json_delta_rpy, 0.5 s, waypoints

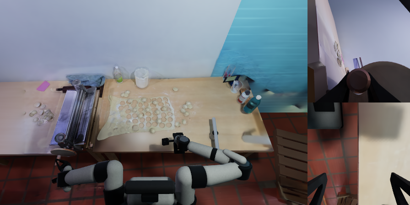R 313 -173 134, 4 0 -100, 100 2 4, 89. L 231 651 62, 55 80 24, 1 -29 96, 23. Camera -83 -17 1270, 55 0 -84, 0 -100 0

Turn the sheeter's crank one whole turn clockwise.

{"right": {"position": {"x": 2.2, "y": -0.9, "z": 1.2}}, "left": {"position": {"x": -0.1, "y": 2.6, "z": 7.6}, "rotation": {"roll": 6.8, "pitch": 0.3, "yaw": -0.6}, "grip": 0.00}}
